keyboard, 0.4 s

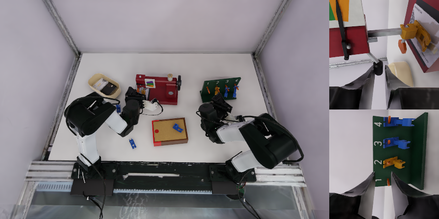R 256 754 471, 61 16 77, 5 97 -24, 24. L -178 776 537, 8 17 98, -1 98 -17, 14. Camera 874, -1 88 48, 100 1 0

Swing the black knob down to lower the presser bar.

R> x1 L> a1 f4 w7 x1
